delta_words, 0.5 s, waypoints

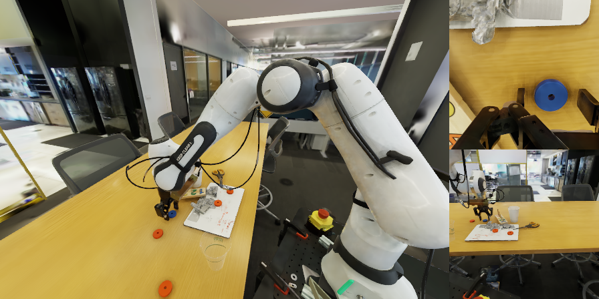R -233 551 506, 0 100 -2, -35 -2 -94, 58. Camera 565, 0 43 90, 100 0 0

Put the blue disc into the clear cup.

R right 2 up 1 near 1 tipaway 1 close 44
